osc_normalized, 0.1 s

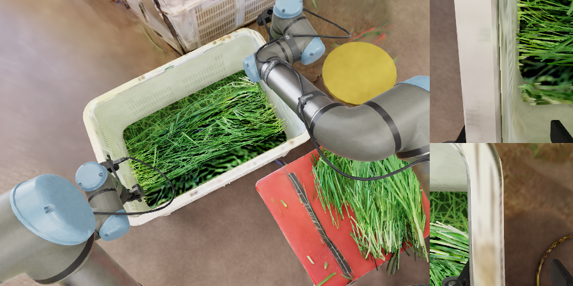R 852 -155 309, 11 7 -99, 34 -94 -3, 77. L 398 390 310, -4 4 -100, 33 -94 -5, 77. Camera 147 -21 1496, 33 9 -94, -10 -99 -13

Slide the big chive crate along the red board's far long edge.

[-0.003, 0.005, 0.000, 0.000, 0.000, 0.000, -0.76, -0.004, -0.009, -0.003, 0.000, 0.000, 0.000, -0.76]
